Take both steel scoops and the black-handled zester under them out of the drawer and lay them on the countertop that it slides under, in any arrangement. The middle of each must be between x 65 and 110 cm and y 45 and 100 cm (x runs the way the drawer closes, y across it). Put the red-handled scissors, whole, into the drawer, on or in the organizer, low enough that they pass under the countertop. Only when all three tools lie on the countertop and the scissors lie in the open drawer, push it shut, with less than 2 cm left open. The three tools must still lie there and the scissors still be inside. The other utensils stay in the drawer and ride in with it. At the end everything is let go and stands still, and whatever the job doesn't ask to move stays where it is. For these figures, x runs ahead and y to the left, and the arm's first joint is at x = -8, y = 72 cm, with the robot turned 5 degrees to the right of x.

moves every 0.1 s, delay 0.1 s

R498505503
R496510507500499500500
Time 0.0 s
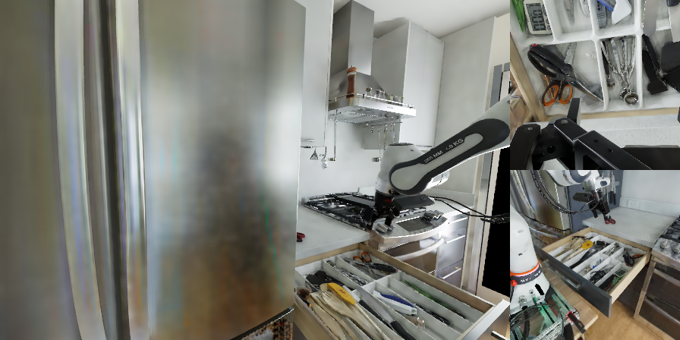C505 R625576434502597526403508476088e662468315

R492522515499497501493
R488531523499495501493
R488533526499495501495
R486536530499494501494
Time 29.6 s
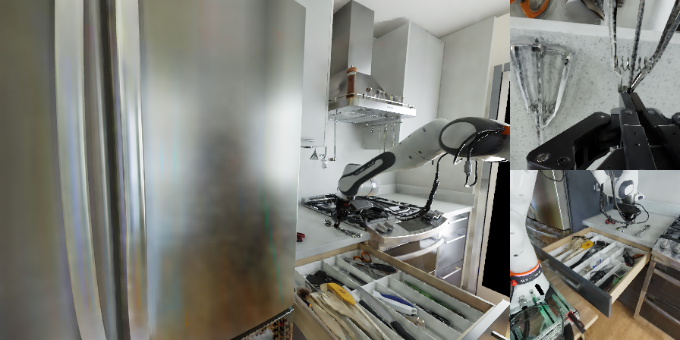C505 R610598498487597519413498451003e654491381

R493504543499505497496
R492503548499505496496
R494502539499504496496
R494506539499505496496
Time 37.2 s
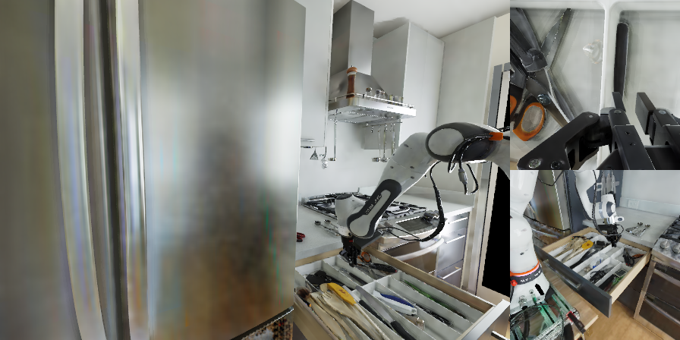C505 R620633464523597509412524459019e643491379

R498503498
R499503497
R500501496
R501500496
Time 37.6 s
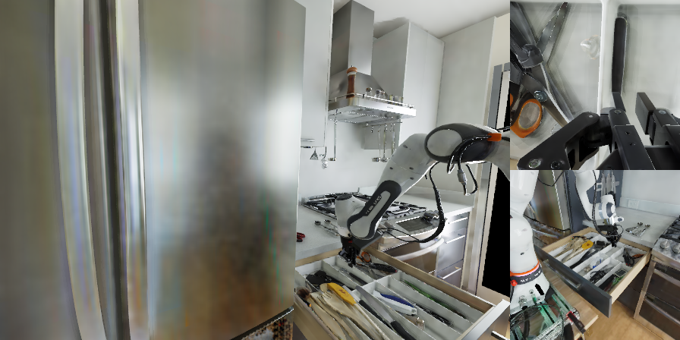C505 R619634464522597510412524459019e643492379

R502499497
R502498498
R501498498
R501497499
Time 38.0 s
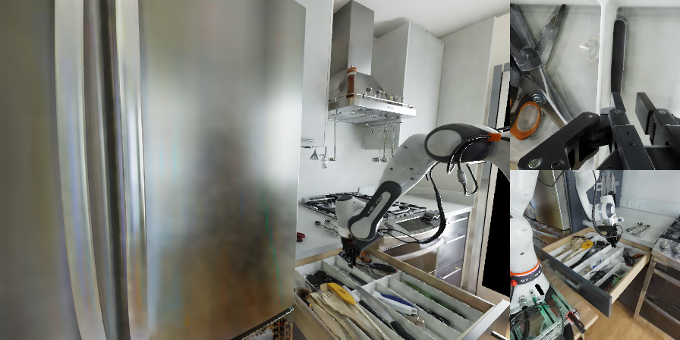C505 R619634464521597510412524459019e643491379

R500497499
R500497499
R500497499
R500497499
R500498499
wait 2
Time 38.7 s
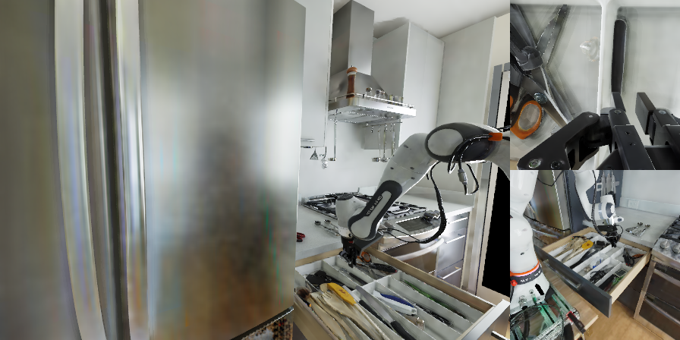C505 R619633463521597510412524459019e643491379

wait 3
R501506500
R503511501
R505524504
R507537507
R506542508
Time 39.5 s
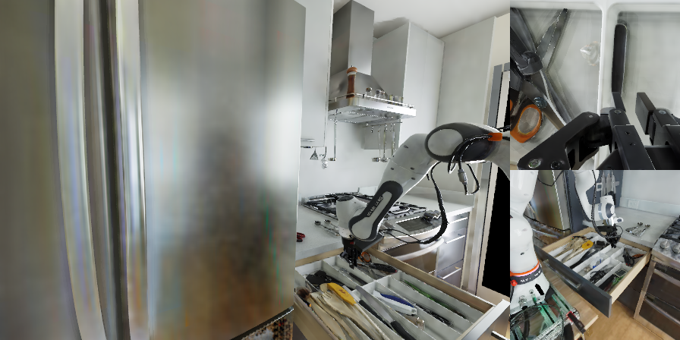C505 R621636463522597510412524459019e643492380

R503543509
R500535509
R498527511
R498524507
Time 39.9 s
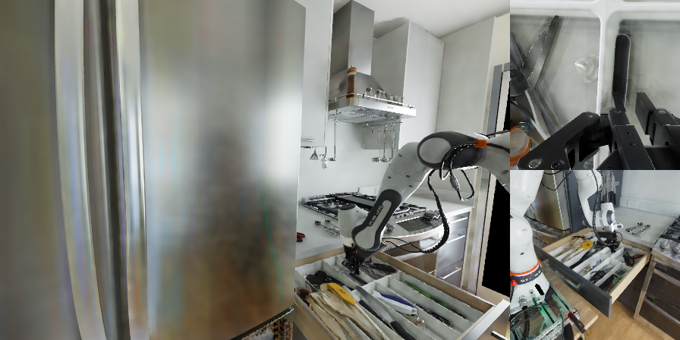C505 R622646461521597509412523459019e642497383

R498524503
R495524500
R492523497
R491520497
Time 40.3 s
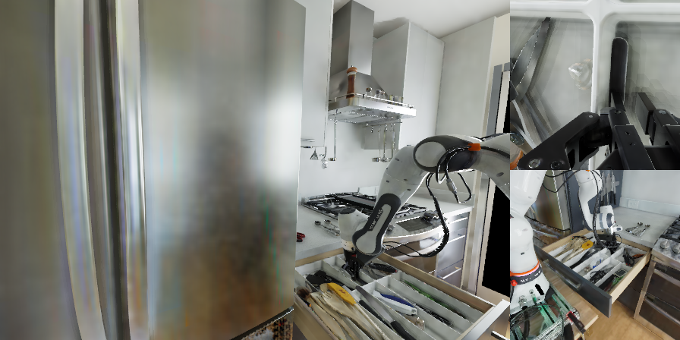C505 R622648461522597510412524459019e640498384

R491520496
R491520496499500502500
R492520495498500502500
R493520495498501503500
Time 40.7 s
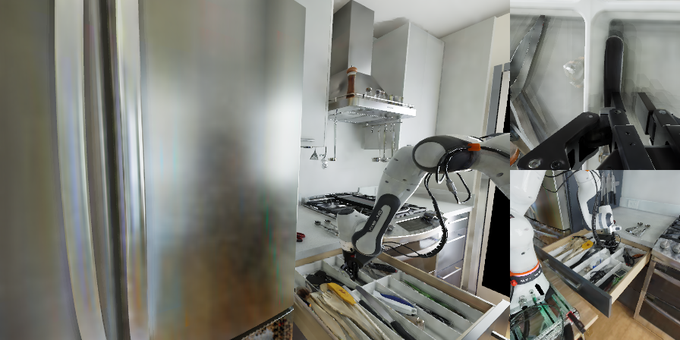C505 R621648461522597511412525459019e639498384

R492520495498501503500
R491520494497501504500
R490520493497501504500
R489520493497501505500
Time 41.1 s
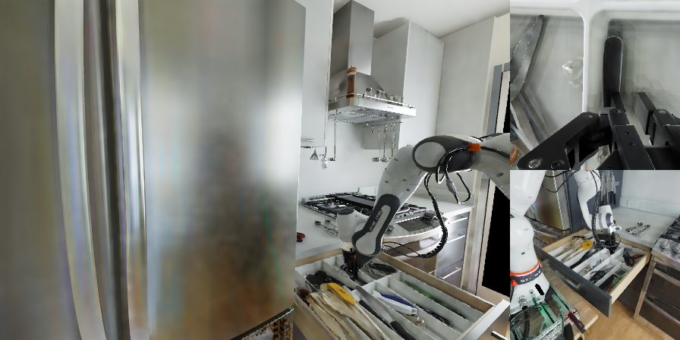C505 R620648460522597511412525459019e639498384

R489520492497501505500
R489520492496501505500
R492519493496501505500
R493518493496501505500
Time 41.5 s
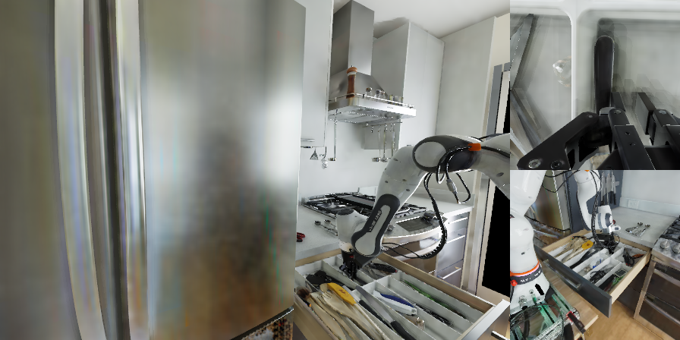C505 R618649459520597510412523459019e639498384

R493516495497501505500
R491515495497500505500
R489514495497500505500
R488513494496499505500
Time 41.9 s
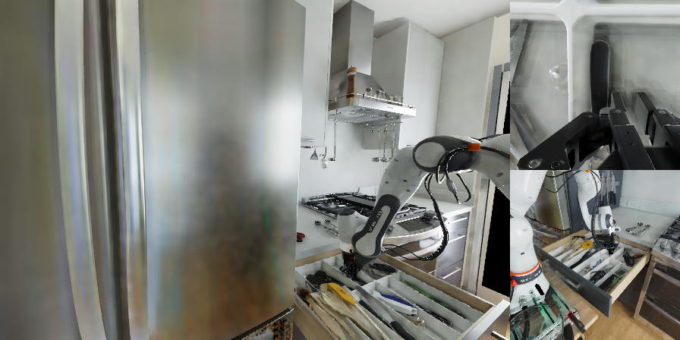C505 R618650459519598509411521460019e640499385

R487513493496499506500
R486513493496499506500
R485513492496499506500
R484513492497499505500
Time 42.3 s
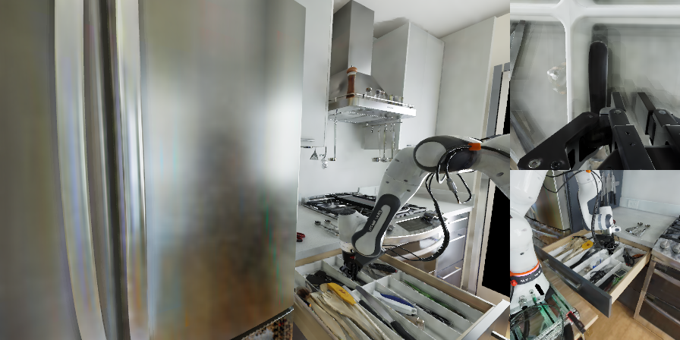C505 R618650458517598508410519460019e641499385

R484513492497499505500
R483512491497499506500
R482512490496499506500
R481512490496499506500
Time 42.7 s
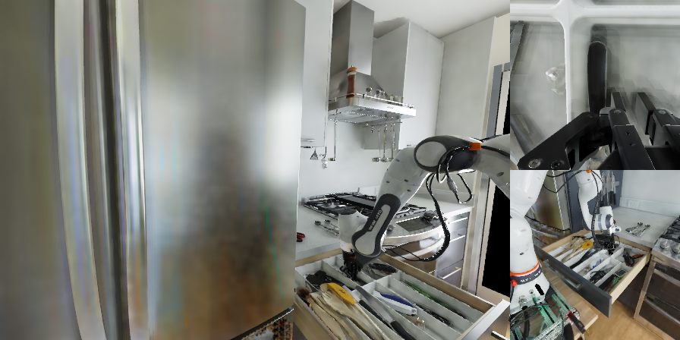C505 R618650458516598507410518460019e642499385

R480512489496499506500
R479512489496499506500
R478512488496499506500
R481497500497498506500
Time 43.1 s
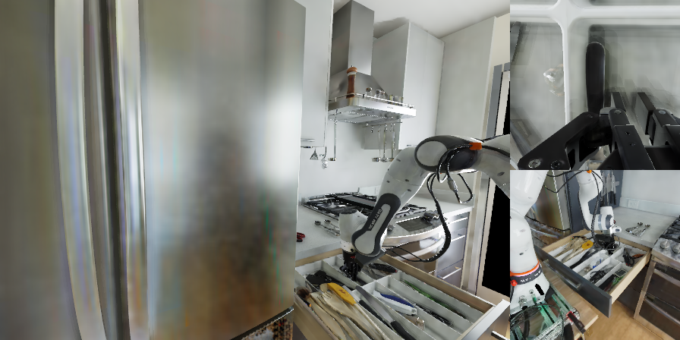C505 R618650458515599506410516460019e643498386

R484482512497498505500
R488476512497498508500
R496474511497499510500
R507475508496499511511
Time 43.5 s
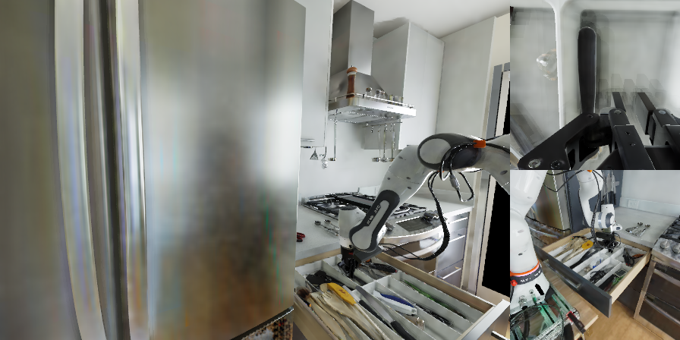C505 R614645461508599506410510459019e646497385

R513478504496500511511
R511485500496500508508
R505491497497499505500
R499496495497499503500
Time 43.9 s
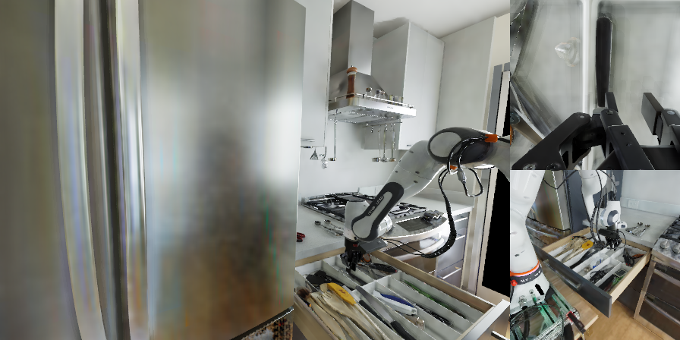C505 R618640463501600505409503459030e652494384

R495498494497499502500
R496499495497499502500
R498499497498500502500
R500499498
